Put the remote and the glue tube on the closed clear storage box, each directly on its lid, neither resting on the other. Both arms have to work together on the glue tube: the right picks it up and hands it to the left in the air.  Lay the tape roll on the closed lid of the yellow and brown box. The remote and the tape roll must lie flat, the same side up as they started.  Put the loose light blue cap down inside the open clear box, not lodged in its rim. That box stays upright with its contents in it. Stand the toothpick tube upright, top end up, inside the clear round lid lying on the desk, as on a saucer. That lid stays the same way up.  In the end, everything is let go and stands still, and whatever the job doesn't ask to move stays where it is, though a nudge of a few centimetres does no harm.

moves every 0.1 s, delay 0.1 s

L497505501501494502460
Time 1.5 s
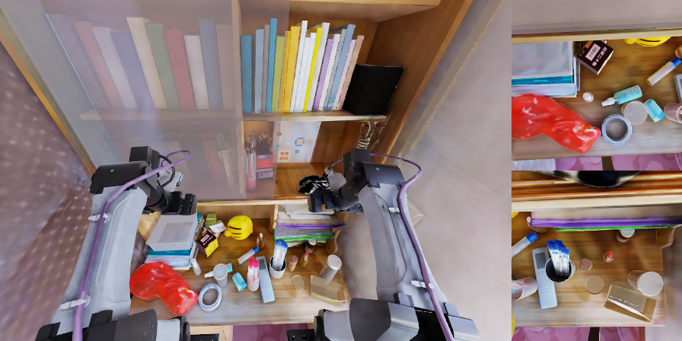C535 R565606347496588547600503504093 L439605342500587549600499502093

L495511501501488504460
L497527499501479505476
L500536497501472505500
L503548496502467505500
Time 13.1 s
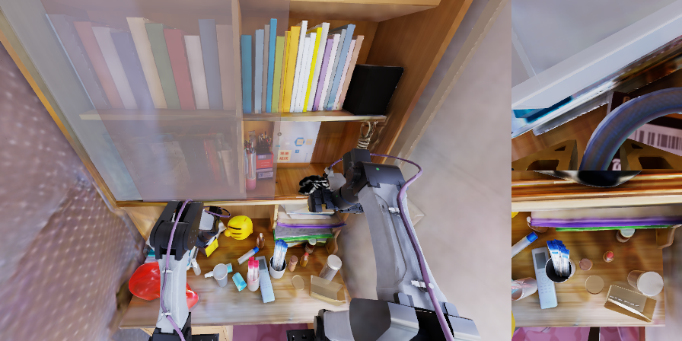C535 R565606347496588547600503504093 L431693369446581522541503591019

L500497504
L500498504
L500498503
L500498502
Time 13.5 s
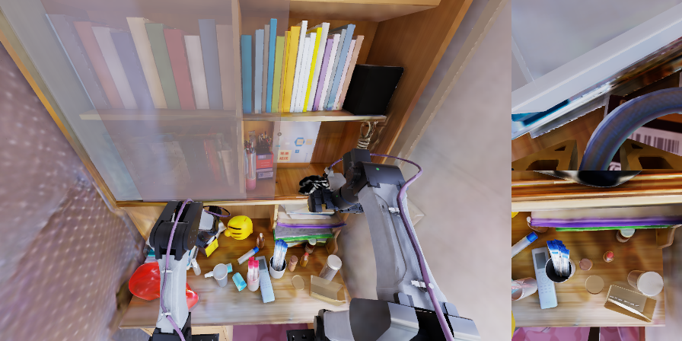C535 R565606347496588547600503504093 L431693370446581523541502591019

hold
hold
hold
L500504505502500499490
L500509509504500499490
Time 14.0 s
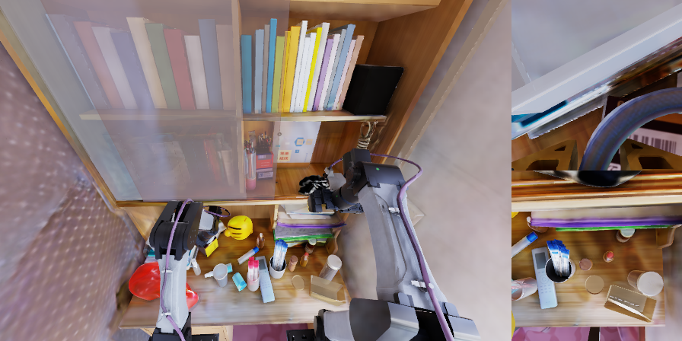C535 R565606347496588547600503504093 L431693370446580524541501591019

L500515508503500499490
L500522505
L500523498498500499490
L500520495496500500490
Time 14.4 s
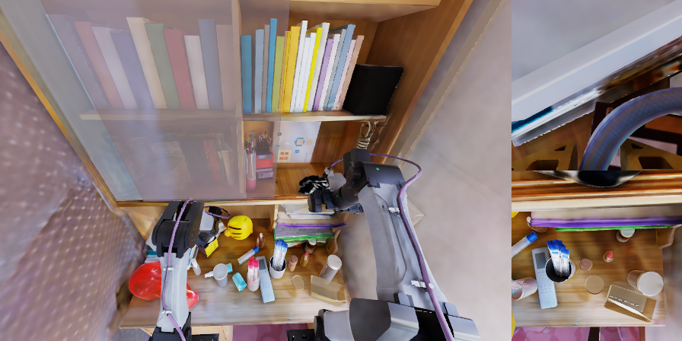C535 R565606347496588547600503504093 L431697372446580526541498591019

L500513495
L500510496
L500508497
L500507497
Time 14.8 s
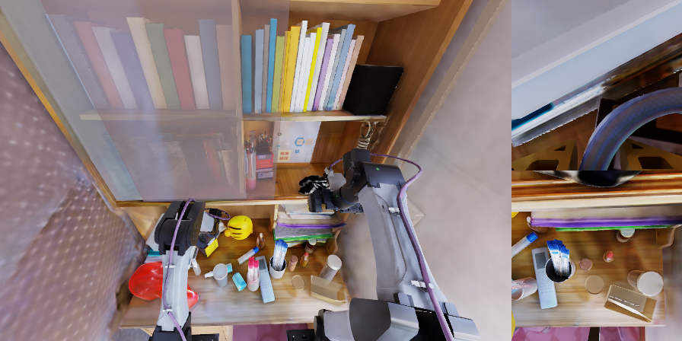C535 R565606347496588547600503504093 L431699372446580525541499591019

L500507497
L500507497
L500506497
L500503498
hold
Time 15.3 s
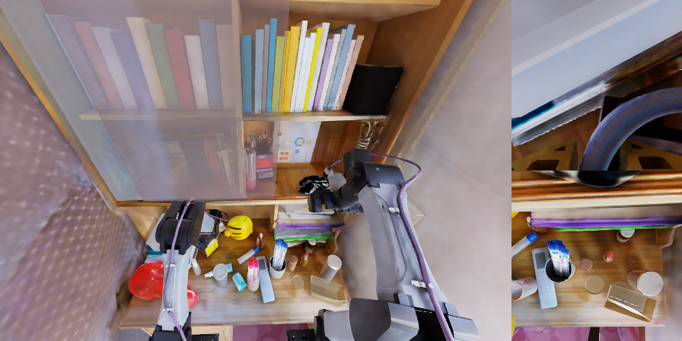C535 R565606347496588547600503504093 L431700371446581524541501591019

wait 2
L500500500500500500516
L500500500500500500516
L500500500500500500514
hold
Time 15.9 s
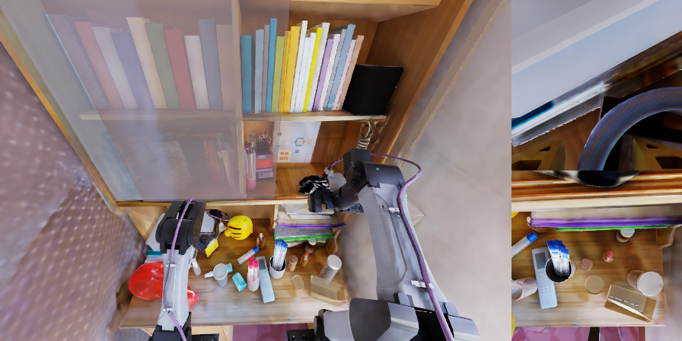C535 R565606347496588547600503504093 L431700371446581524541500591033

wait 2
L500490496498500500500
L500480494497500500500
L500468494
L499457496
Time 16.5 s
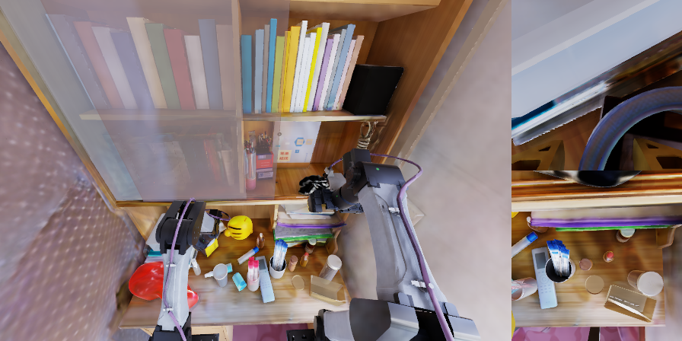C535 R565606347496588547600503504093 L431699370446581522541503591033

L504455493501501502500
L508460486502501503500
L522475473502503505500
L534487460503505506500
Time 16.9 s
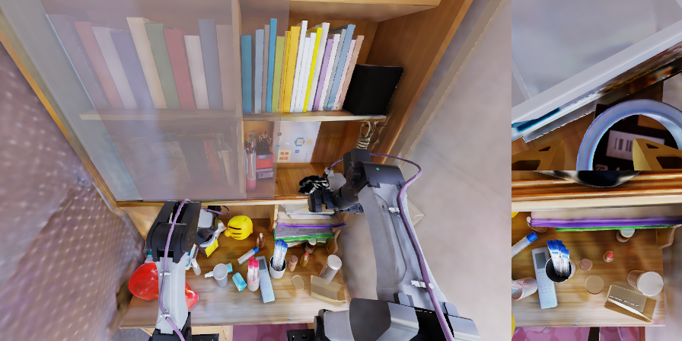C535 R565606347496588547600503504093 L432687371445579527542498591033

L548499444500508506500
L553501436500509506500
L552497432498510505500
L549495429496512505500
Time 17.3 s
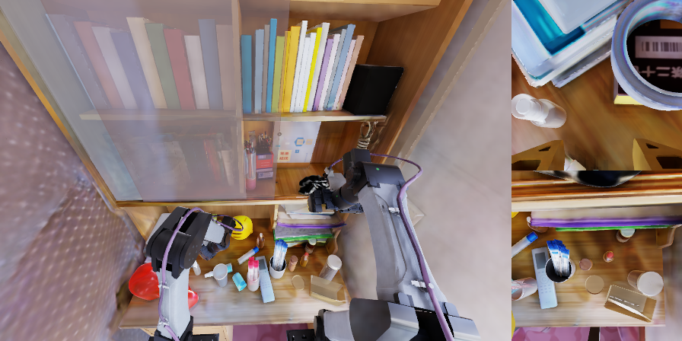C535 R565606347496588547600503504093 L451690352447579531556506582033

L549496429495513502500
L549499427494515501500
L548506429494516501500
L547512431495517501500
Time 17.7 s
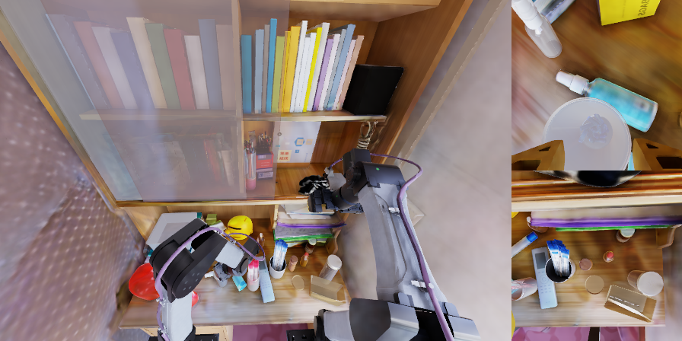C535 R565606347496588547600503504093 L473691334455580541575508566033

L557516442498518497500
L565520451500519495500
L569523465501520496500
L577522480503521494500
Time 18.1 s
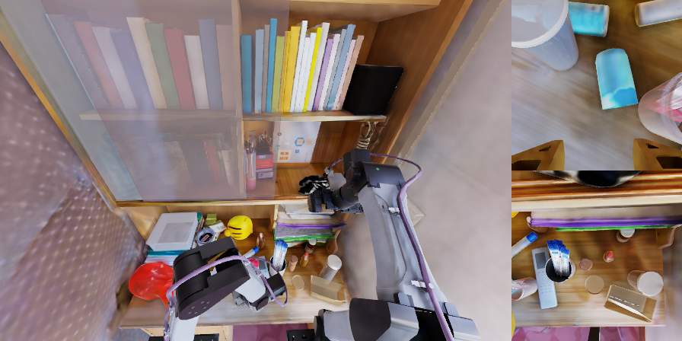C535 R565606347496588547600503504093 L496696318470581551590506543033

L571524501502519494500
L561527516500518496500
L542529525500514499500
L527531526500511501500
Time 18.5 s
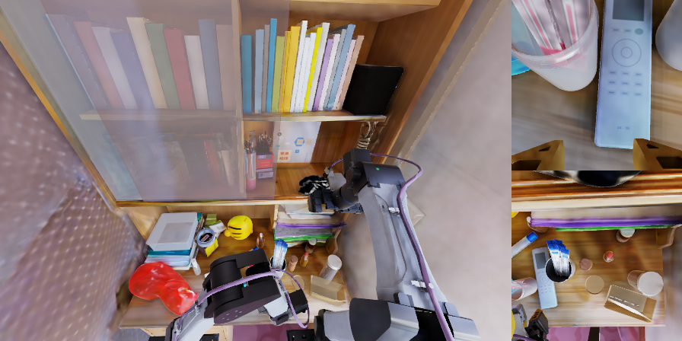C535 R565606347496588547600503504093 L518705321486581557597499526033

L507530516500507503500
L494530505500504505500
L493519499500502504500
L495510498
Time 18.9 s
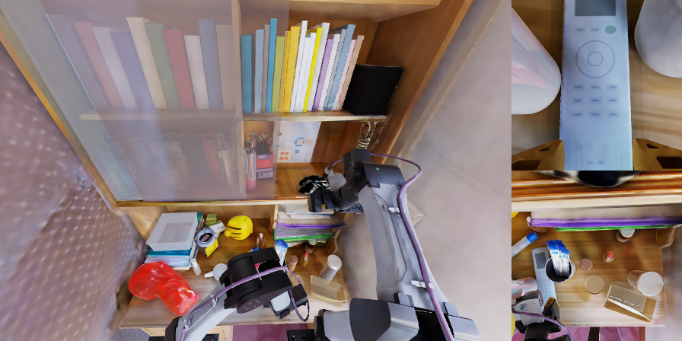C535 R565606347496588547600503504093 L519715325485581557598502521033

L497502500
L498500500
L497500499
L496500499
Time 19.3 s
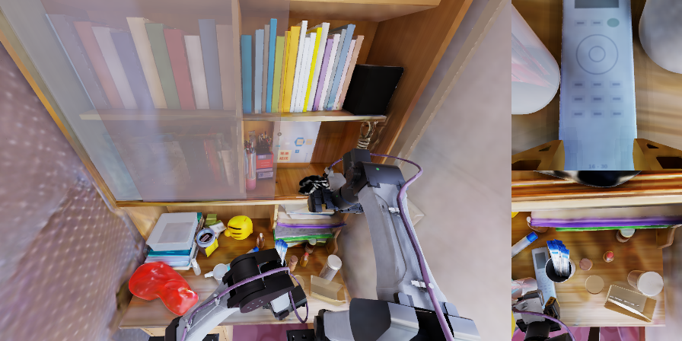C535 R565606347496588547600503504093 L519715325486581557598501521033

L496500499
L496500499
L496500499
L496500499
L496500499
L496500499
L496500499
L496500499500500502540
L496501498499500502540
